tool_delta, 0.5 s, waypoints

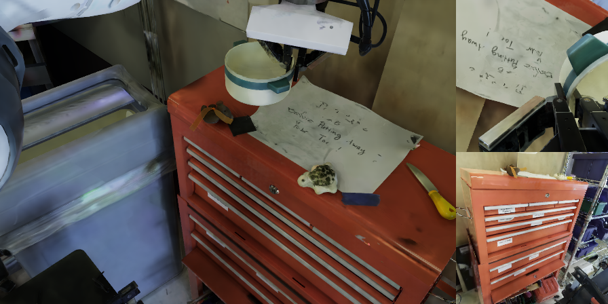R 112 405 613, 3 98 20, -96 -3 27, 7. Camera 532, 0 70 72, 100 0 0

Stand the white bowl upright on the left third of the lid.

R441542516505499523493
